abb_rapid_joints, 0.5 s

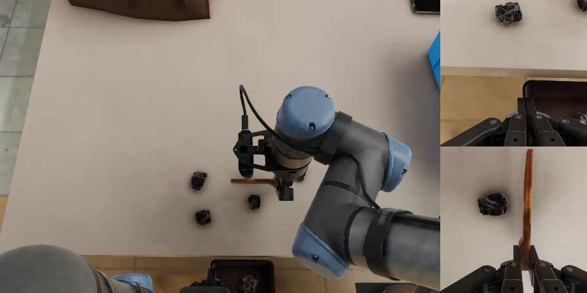R joints -29 -84 -141 -45 90 -30, 278 -120 44, 0 0 -100, 100 0 0, 9. L joints -173 -117 -151 9 134 -81, 93 20 -21, 71 -5 -71, 0 -100 7, 3. Camera 1 -1 854, 40 1 -92, 0 -100 0
T_ROB_R: MoveAbsJ [-29.0,-84.3,-140.5,-45.0,90.2,-29.6], vmax, fine, tool0;
T_ROB_R: g_MoveTo 9.3;
T_ROB_L: MoveAbsJ [-172.6,-117.3,-151.3,9.1,134.0,-81.0], vmax, fine, tool0;
T_ROB_L: g_MoveTo 3.1;

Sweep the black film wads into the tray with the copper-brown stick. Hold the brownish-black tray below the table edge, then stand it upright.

T_ROB_R: MoveAbsJ [-24.7,-85.3,-144.8,-39.8,90.2,-25.4], vmax, fine, tool0;
T_ROB_R: g_MoveTo 0.0;
T_ROB_L: g_MoveTo 0.2;
